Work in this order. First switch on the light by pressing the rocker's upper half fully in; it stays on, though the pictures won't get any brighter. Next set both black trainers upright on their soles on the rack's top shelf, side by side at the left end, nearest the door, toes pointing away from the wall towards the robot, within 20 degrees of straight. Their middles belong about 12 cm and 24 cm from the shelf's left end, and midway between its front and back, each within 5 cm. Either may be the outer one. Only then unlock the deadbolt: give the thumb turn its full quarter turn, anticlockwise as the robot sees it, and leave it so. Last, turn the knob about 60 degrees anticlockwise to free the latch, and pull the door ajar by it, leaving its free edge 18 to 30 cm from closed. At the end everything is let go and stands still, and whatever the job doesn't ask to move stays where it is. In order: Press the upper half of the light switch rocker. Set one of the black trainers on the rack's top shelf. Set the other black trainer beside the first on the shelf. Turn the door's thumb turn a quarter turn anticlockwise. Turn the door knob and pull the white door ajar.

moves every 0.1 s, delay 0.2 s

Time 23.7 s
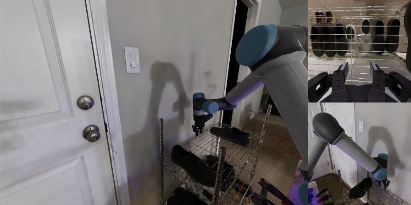C515 R595616452508600502421507439042

R609496527497502505500
R598497523498502504500
R590498513499502504500
R586498506499501504500
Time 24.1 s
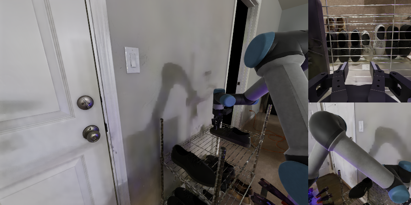C515 R633613462502600499419501441042

R601496506499501505500
R565500500499501503500
R530502499
R507504499
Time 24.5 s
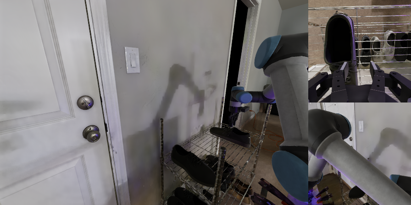C515 R662611464498600498419497442042

R500504499
R500504499
R500503499
R500503500
R500503500
hold
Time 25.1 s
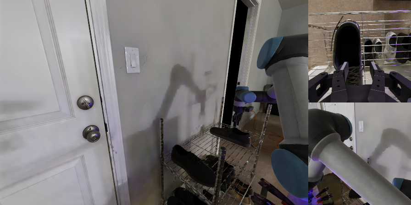C515 R663612464497600498418497442042

hold
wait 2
R502505498
R504510496
R504514495
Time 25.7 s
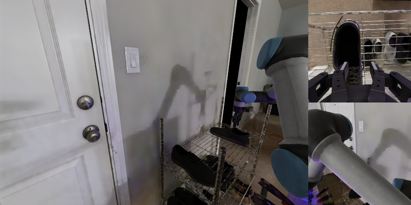C515 R663612464497600498418496442042

R504515496
R502516497500499500500
R502516497
R500517498
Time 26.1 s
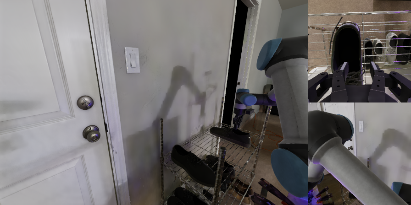C515 R665617462497600498418496442042

R501517498
R500517499
R500516498
R499516499
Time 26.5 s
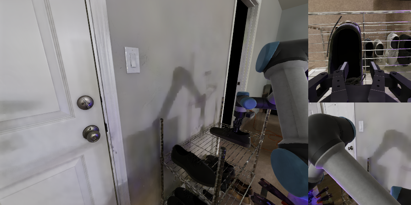C515 R665623462497600498419496442042

R499517499
R499517499
R499517499
R499516499
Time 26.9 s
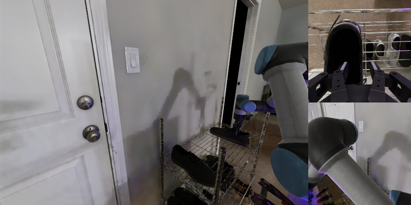C515 R665629462497600498419496442042

R499515499
R499511499
R499509499
R499508499
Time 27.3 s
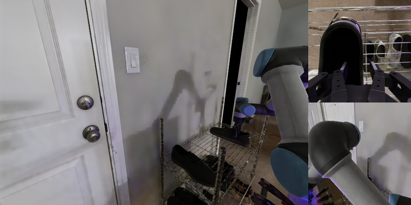C515 R665634462497600498419496442042

R499506499500499500460
R499503499500499500460
R499501500500499500460
R499501500500500500474
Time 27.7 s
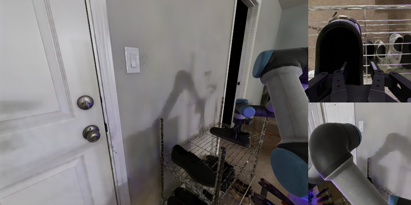C515 R665636461497600498419496441025

R499501500500500500490
R499500500500500500494
R499500500500500500494
R499500499500500500494
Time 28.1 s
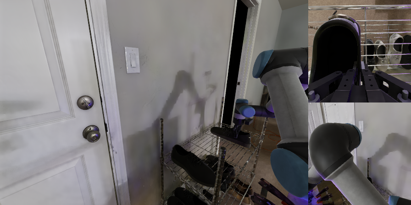C515 R665636461497600498419496441005

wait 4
R499494500
R499488500
R499483500
R500480501
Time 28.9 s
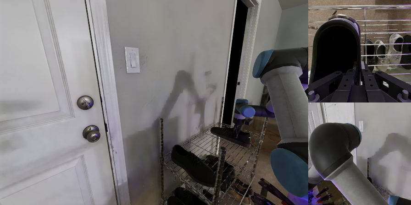C515 R665635461497600497419496441005

R500479502
R501478502
R501484503
R501489503
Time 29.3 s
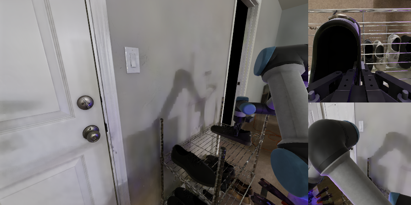C515 R664630461497600497419496441005

R501494503
R501494503
R501494503
R501496502
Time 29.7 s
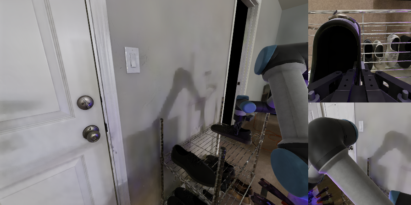C515 R665628461497600497419496441005

R500497501
hold
hold
hold
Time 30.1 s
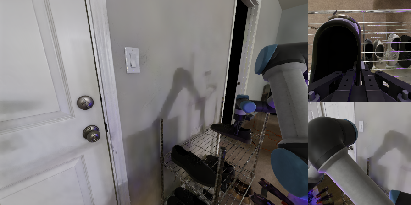C515 R665627461497600498419496441005

hold
R494500499500508500494
R489500497500517500494
R484500496500523500494
R484500496500524500494
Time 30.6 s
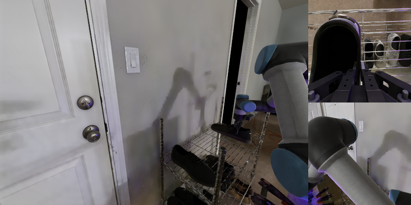C515 R663627461497600498414496448005

R483501496500523500494
R483501495500523500494
R483501495500523500494
R483500495500523500494
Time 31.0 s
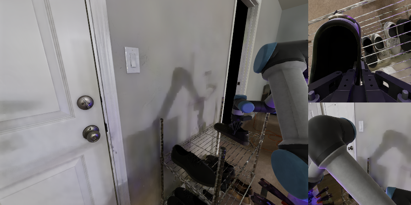C515 R658627460497600499403497475005

R483500496500521500494
R483500496500518500494
R484500496500516500494
R484501495500515500494
